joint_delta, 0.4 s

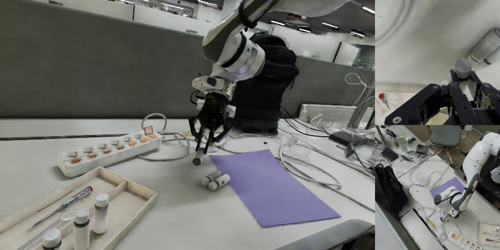R joints -33 45 26 -98 2 112 -143, 539 -20 81, -40 39 -83, -73 -68 3, 21. Camera 75 327 366, 80 -49 -36, -45 -87 18

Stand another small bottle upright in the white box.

R570398488419501509830479
